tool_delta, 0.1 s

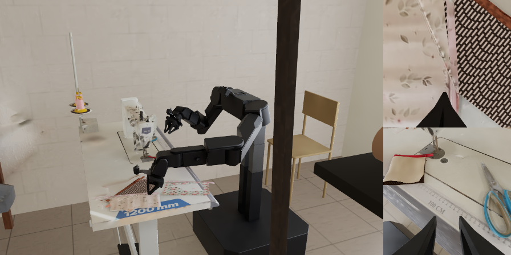R -148 734 1935, -47 58 -67, -82 0 58, 30. L -186 788 1313, -36 93 -5, -13 0 99, 0. Base. Camera 805, 0 34 94, 100 0 0

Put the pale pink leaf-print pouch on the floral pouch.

R500500500500500500501 L493492506500499499500 B500500500
